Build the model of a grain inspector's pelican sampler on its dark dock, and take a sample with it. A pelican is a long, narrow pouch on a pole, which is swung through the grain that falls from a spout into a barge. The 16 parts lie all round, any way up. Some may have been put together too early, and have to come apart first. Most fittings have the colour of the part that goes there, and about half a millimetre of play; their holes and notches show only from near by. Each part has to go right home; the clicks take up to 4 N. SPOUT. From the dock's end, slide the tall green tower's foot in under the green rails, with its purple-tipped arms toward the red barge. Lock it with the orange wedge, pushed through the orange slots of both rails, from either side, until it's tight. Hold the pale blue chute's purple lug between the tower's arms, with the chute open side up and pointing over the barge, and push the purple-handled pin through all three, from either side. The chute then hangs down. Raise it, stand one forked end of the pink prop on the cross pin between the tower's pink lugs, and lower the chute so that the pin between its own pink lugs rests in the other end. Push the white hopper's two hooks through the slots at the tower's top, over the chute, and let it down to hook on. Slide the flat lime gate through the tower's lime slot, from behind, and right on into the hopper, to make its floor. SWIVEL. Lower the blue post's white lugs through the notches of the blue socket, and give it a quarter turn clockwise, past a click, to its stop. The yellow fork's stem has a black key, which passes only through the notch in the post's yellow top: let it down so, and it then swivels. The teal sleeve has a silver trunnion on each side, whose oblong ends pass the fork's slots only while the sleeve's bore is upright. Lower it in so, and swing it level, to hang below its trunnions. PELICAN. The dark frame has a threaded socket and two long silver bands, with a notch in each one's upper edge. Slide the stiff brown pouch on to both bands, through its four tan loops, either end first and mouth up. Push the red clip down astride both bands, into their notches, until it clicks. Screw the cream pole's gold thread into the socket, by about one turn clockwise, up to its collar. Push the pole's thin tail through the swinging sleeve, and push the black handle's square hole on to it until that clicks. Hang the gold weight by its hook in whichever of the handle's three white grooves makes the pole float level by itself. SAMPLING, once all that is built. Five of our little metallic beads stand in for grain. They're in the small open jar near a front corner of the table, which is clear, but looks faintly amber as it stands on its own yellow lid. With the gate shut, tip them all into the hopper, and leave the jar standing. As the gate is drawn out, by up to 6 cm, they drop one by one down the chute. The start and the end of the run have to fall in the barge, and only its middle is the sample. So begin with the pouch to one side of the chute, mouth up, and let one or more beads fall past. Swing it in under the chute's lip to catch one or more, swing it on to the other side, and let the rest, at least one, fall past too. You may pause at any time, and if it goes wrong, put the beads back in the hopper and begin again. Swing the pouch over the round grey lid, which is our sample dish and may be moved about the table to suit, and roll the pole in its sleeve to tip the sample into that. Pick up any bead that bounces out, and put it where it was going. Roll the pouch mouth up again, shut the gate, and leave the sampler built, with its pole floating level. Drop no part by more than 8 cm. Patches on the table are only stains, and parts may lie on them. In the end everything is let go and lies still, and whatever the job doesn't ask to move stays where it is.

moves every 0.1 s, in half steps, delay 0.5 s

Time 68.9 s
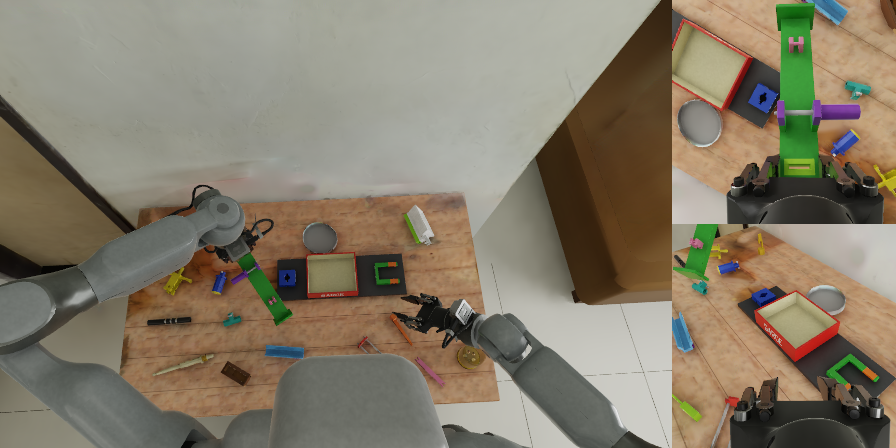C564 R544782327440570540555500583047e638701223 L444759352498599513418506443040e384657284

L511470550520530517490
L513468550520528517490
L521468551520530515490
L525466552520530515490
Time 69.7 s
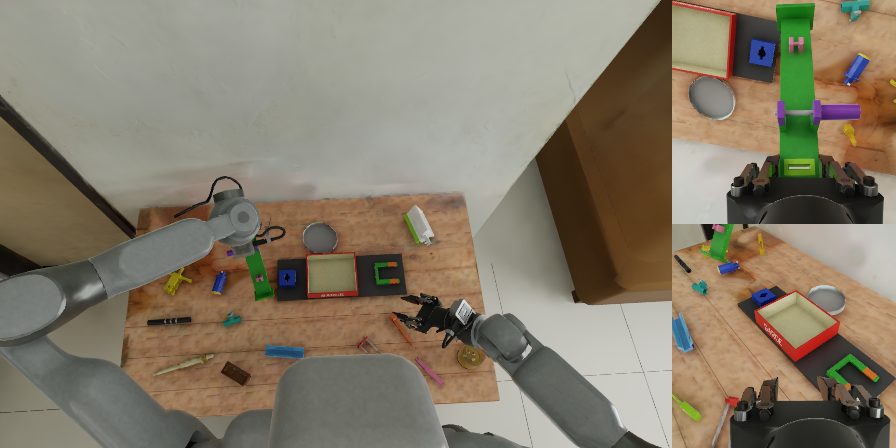C564 R544782327440570540555500583047e638701223 L445750368489592537404500472040e389652286

L517484521509512505490
L512490514505508505490
L513492510505508505490
L518490515508510503490
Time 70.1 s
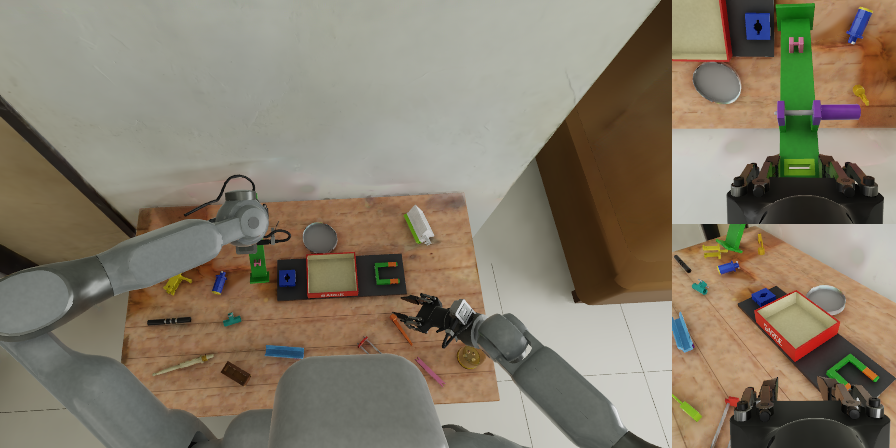C564 R544782327440570540555500583047e638701223 L450745377489586549401494489040e393650288

L522488517508512503490
L524488517505512505490
L524488517505512505490
L516490514506510503490
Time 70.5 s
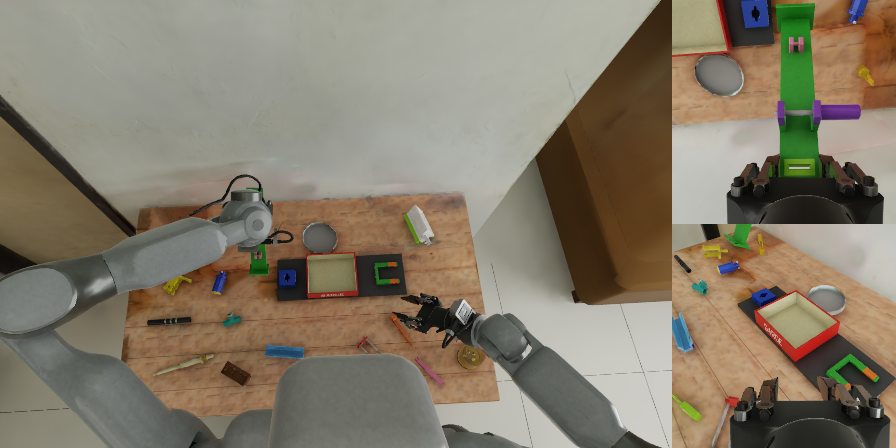C564 R544782327440570540555500583047e638701223 L453742380490584554400491496040e394649289

L516494512506510503490
L522494513506510503490
L527494512505512505490
L526492514505512505490
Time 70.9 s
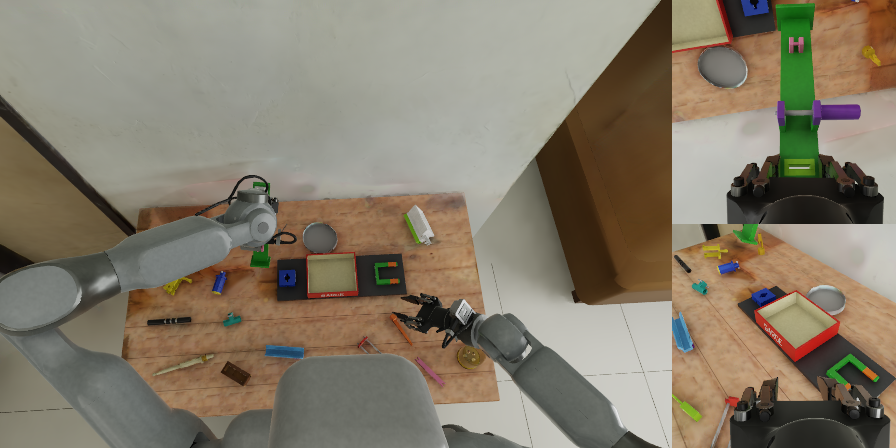C564 R544782327440570540555500583047e638701223 L457740384493581559401488504040e396648289

L524492515506512503490
L522492515506512503490
L525494511506510503490
L529494510506510503490
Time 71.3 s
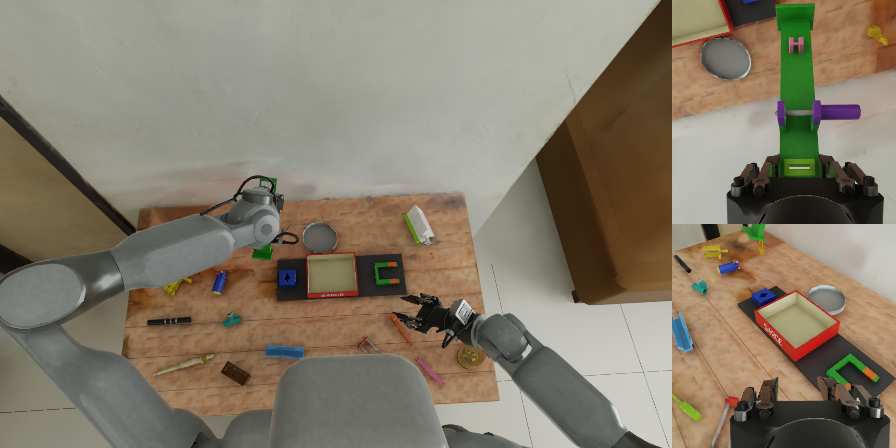C564 R544782327440570540555500583047e638701223 L461737386496578563402486511040e397648290

L529494510506512501490
L527494512506512501490e501508508
L527496510504512503490
L529496510504512503490
